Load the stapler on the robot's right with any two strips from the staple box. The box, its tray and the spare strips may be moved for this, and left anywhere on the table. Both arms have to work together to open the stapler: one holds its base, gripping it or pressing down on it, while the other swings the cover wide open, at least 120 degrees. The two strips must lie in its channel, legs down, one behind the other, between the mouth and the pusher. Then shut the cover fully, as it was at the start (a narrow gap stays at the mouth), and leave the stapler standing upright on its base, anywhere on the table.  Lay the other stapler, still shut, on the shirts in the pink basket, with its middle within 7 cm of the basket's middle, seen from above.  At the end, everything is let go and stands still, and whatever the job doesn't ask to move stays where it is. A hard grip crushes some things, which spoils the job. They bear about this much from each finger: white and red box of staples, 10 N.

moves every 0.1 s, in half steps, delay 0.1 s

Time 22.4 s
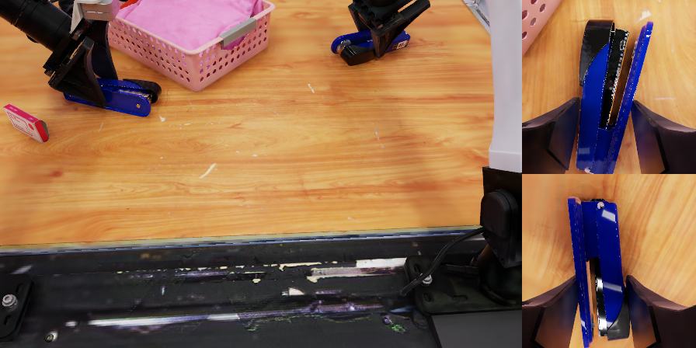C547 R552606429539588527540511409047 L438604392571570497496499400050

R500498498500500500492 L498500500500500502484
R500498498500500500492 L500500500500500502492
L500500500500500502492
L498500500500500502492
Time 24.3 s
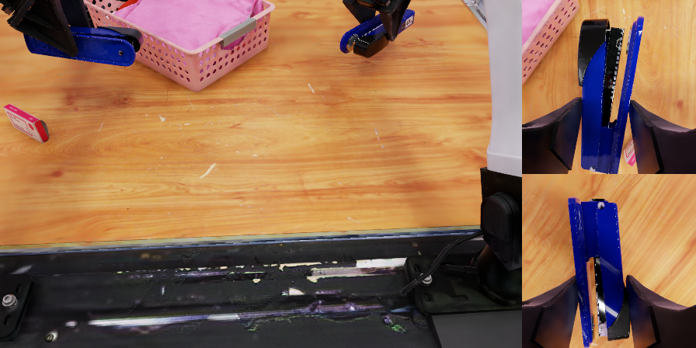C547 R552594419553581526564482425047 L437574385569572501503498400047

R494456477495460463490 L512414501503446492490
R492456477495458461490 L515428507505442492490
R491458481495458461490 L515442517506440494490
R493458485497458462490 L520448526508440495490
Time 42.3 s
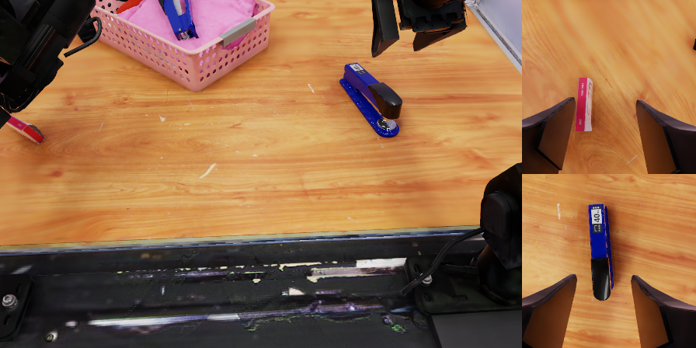C547 R546581387483575563597500525058 L412588373432544559550470581062

L498504496
L498504496
L498504496
L498504496
L498504498
hold
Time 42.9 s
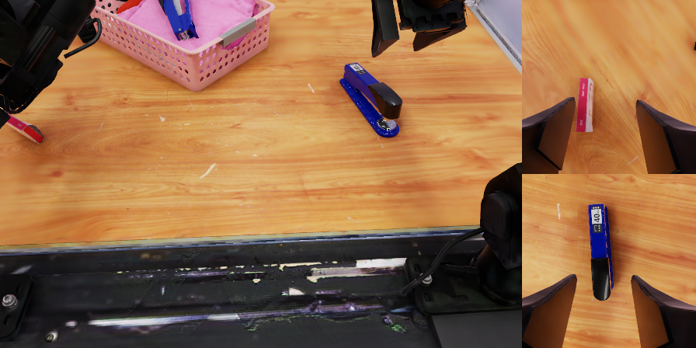C547 R546581387483575563597500525058 L412588373432544558551471581062

hold
L495506490485502507500
L488512479473502514500
L480518468460504521500
L479520464452504524500
L484526473460504519500
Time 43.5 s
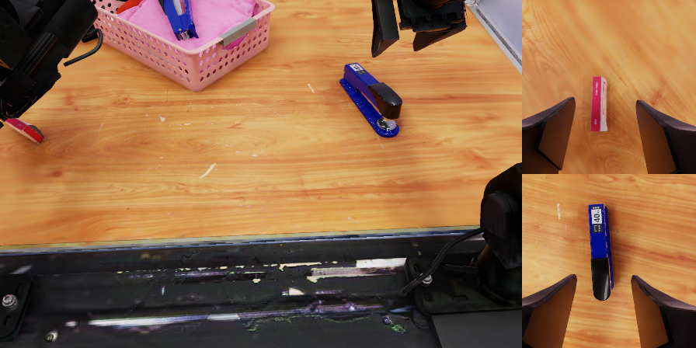C547 R546581387483575563597500525058 L410591370429545554553483583062

L487534481467502515500
L491544485479502508500
L491550487486502505500
L488538479494500500500
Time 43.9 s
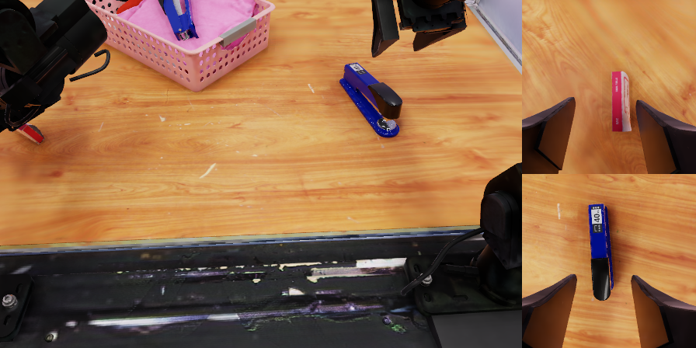C547 R546581387483575563597500525058 L407597366426547548555501583062

L482524475
L486512477
L487504481
L502508502
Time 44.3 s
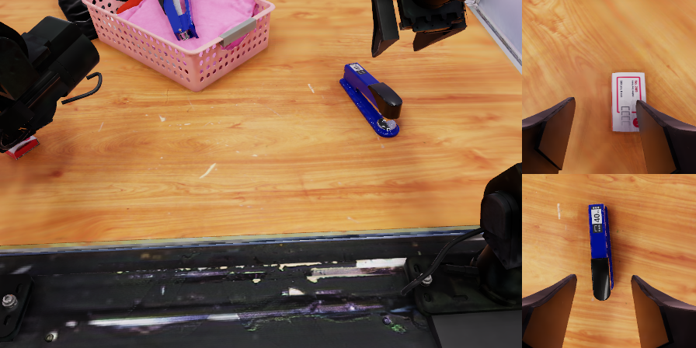C547 R546581387483575563597500525058 L404600361425547547555503584062

L511514515
L516518523
L516516523
L518510525502500494500
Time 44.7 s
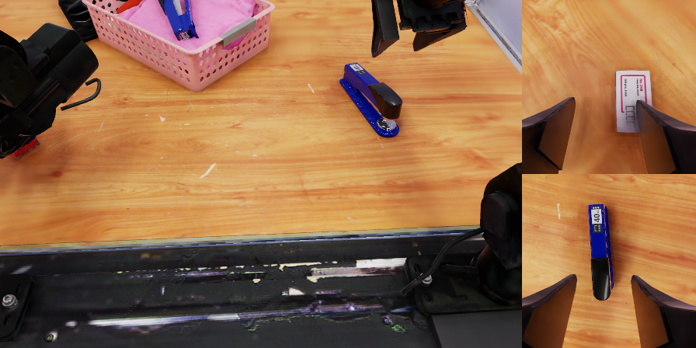C547 R546581387483575563597500525058 L404602361425547546555505584062

L518512523505500492500
L518518522503500492500
L519524520503500490500
L519528516501502490500
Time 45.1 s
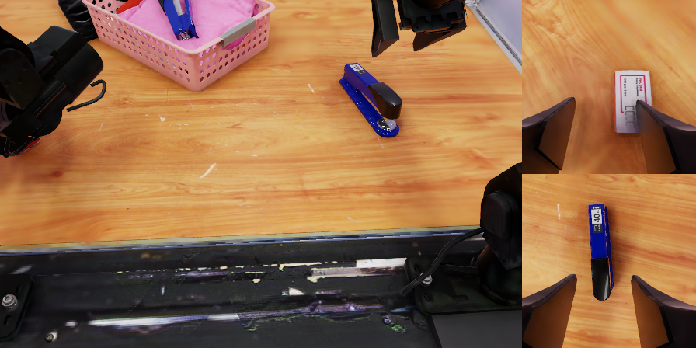C547 R546581387483575563597500525058 L404602363424544547554504584062

L519528512499502488500
L519528508495502486500
L520528504493502485500
L520526502493502485500
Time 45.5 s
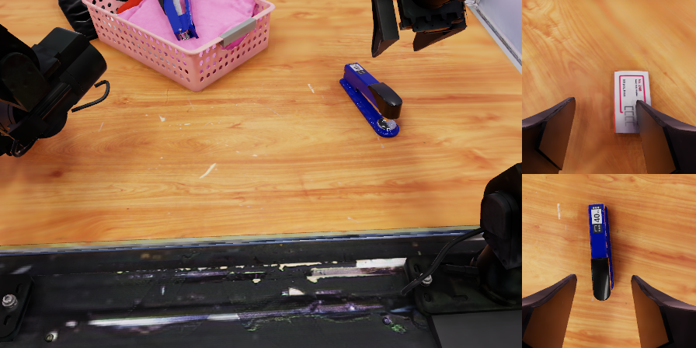C547 R546581387483575563597500525058 L404602364423541548553502584062

L520526502493504485500
L518526499491502485500
L518526499491502485500
L518528499491502485500
L518526499491502485500
L518524499491504485500
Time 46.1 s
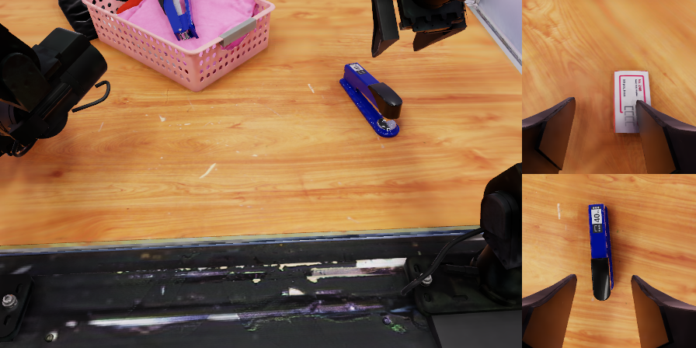C547 R546581387483575563597500525058 L404602365422541548553502585062

L518524499491504485500
L518524499491504485500
L518524499491504485500
L518524499491504485500
L518524499491504485500
L518524499491504485500
L520524500491504485500
L520524500491504485500
L523502508502504480500
L527482516512504475500
L528472526512504477500
L525462534510502481500
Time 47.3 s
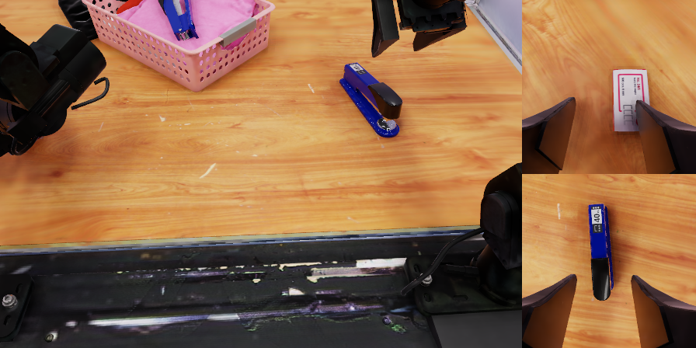C547 R546581387483575563597500525058 L406602365425545549554498584061

L513476535496498498500
L507492533485496507500
L498502520483496511500
L492510503485496509500
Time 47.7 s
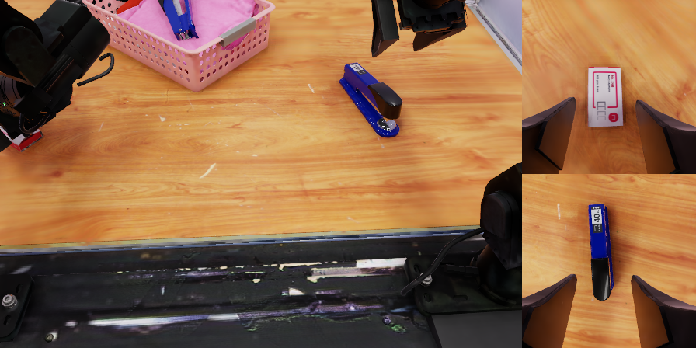C547 R546581387483575563597500525058 L409601370428550549554496584061

L490504499496496506500
L492502503
L494498506
L495500508504498504500
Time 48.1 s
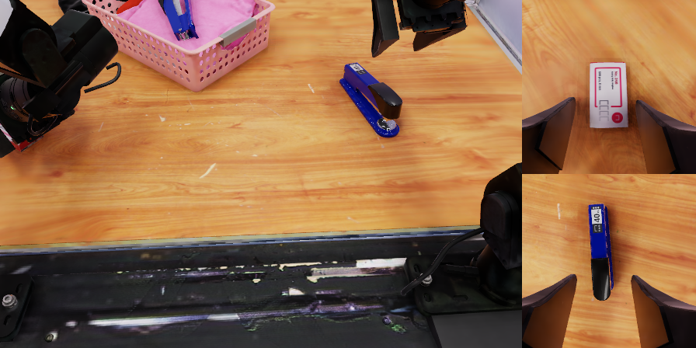C547 R546581387483575563597500525058 L409604370427551545554503584061

L495500508506498502500
L495506508506498502500
L494506506506498502500
L494506502
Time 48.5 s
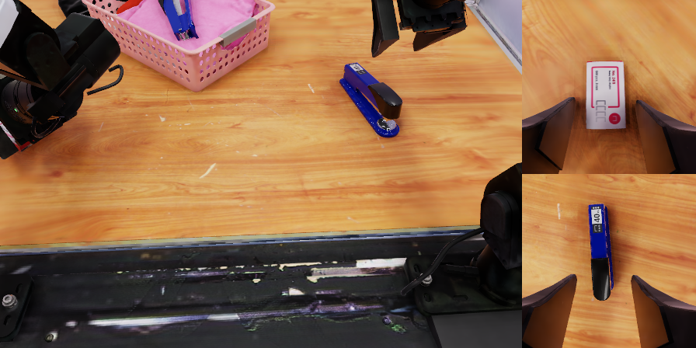C547 R546581387483575563597500525058 L409605371427551546554502584061

L492506497
L490504493
L490504493
L490504493
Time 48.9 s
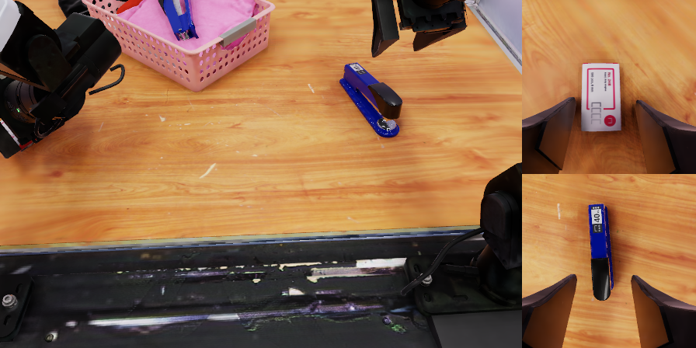C547 R546581387483575563597500525058 L409605372427550547554500584061

L490504493
L493504491
L493504491
L493504491
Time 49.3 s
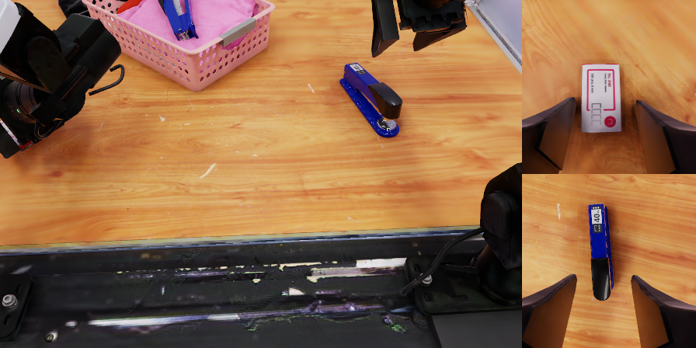C547 R546580387483575563597500525058 L409605372427549547554500584061

L493504491
L494504494
L496504494
L498504494
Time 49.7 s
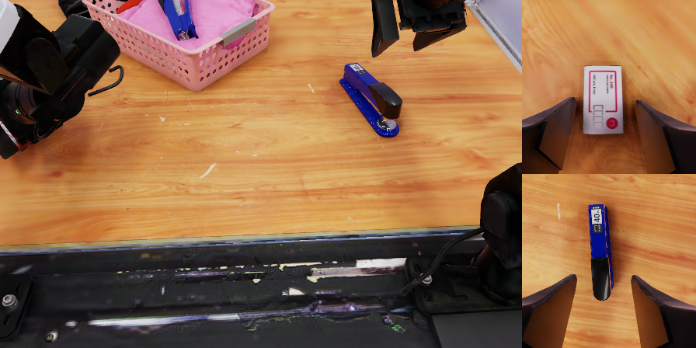C547 R546580387483575563597500525058 L409605371426548547554500584061

L498504494
L498504494
L498504496
L500504496
L500504496
L498504496
L498504496
L498504496
L498504496
L500504496
L500504496498500500495
L500504496498500500495
L500504496498500500495
L500504496498500500495
L500504498498500500495
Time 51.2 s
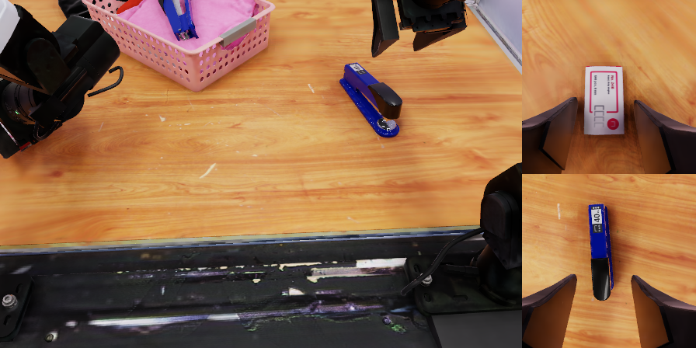C547 R546580387483575563597500525058 L408605371426548547553500585057

L502504498498500500495
L502504498496500500495
L502504498496502498495
L504504498496502498495
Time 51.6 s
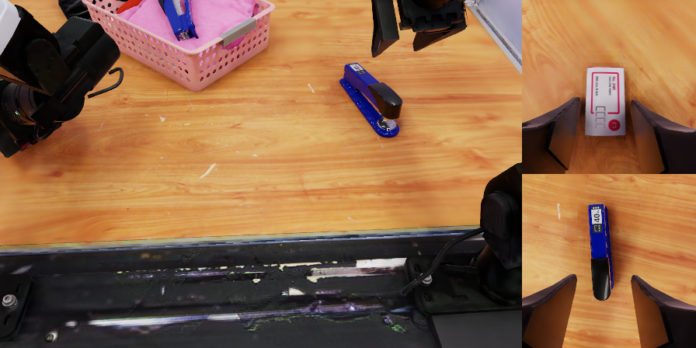C547 R546580387483575563597500525058 L408605371425547546553500585050

L504502498496502498495
L504502498496502498495
L504502500498502498495
L504502498496502498495
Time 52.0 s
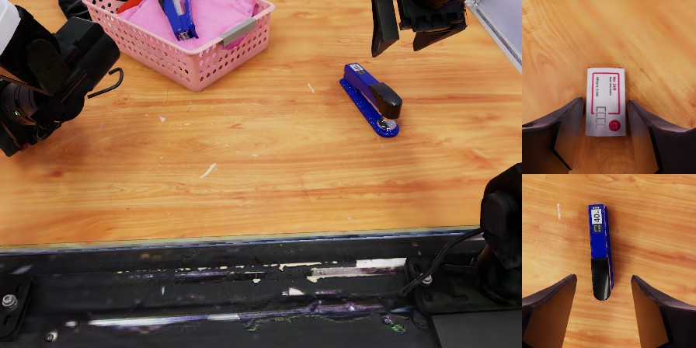C547 R546580387483575563597500525058 L408605371425547546552500585045

L504502498498502498495
L504502498498502498495
L504502498496502498495
L504502498496502498495
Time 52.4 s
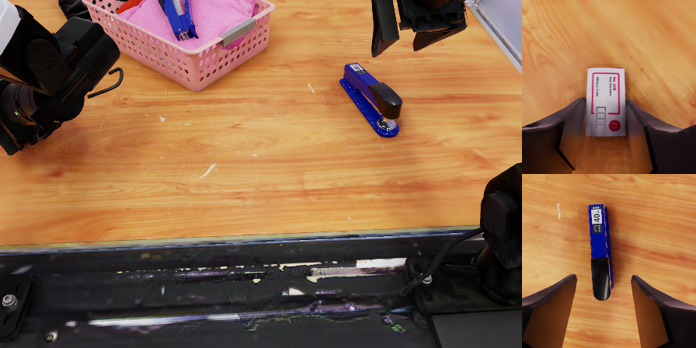C547 R546580387483575563597500525058 L408605371425547546552500585040

L504502498
L504502498
L504502498
L504502500
L504502498
L504502498
L504502498
L504502498
L504502498
L504502500
L504502500
L504502500
L504502498
L504502498
L504502498
L504502498
L504502498
L507472509509508493500
L511444517519512487500
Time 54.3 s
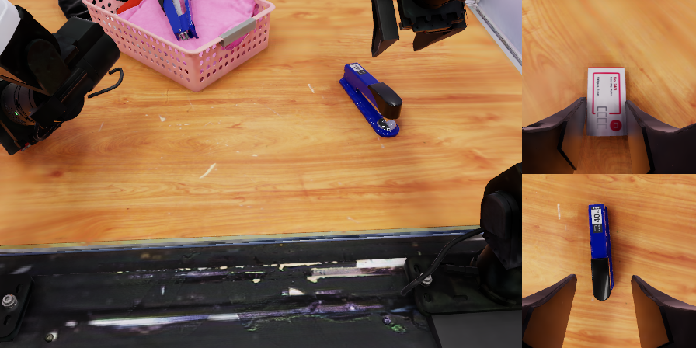C547 R546580387483575563597500525058 L408605371425547546553500585038

L520416526529520482500
L529392542542524481500
L554400548537534487500
L573420542529542494500
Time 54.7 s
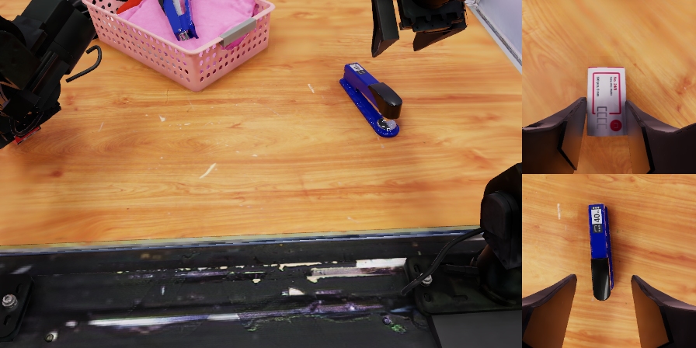C547 R546580387483575563597500525058 L410599370435552555559490580038

L588448529514548501500
L599462522510552505500
L599460522510550505500
L599458522510550503500
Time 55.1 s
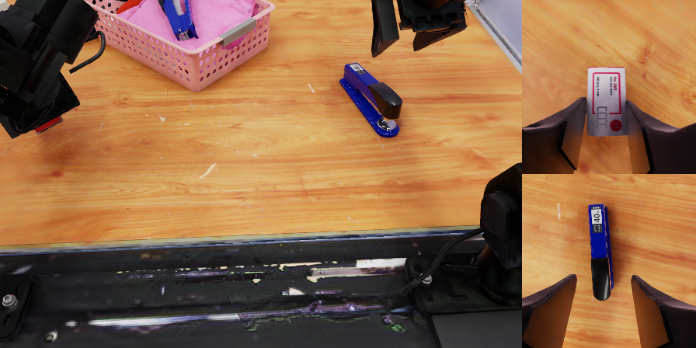C547 R546580387483575563597500525058 L421597371451554568577491563038

L601456522510548503500
L602454524512548501500
L608452527512550499500
L612450529512550497500
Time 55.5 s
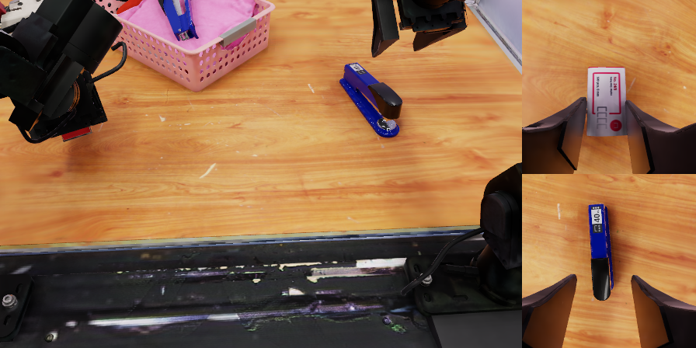C547 R546580387483575563597500525058 L433598368467558574591497542038

L616448531512550495500
L622444534513552493500
L628438536513552491500
L630438534513552491500
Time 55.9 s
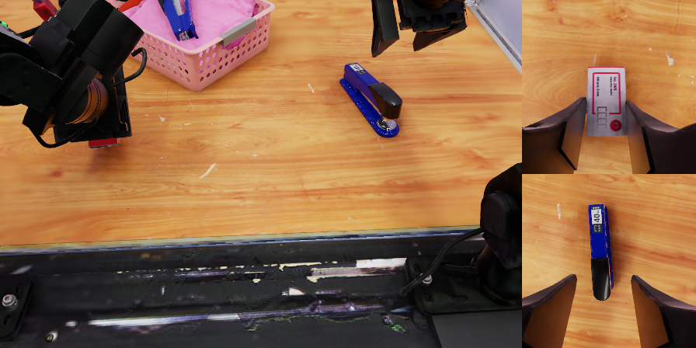C547 R546580387483575563597500525058 L447600366488565575599503514038

L632438532513552491500
L634438533513552489500
L634438531513552489500
L636438531511554487500
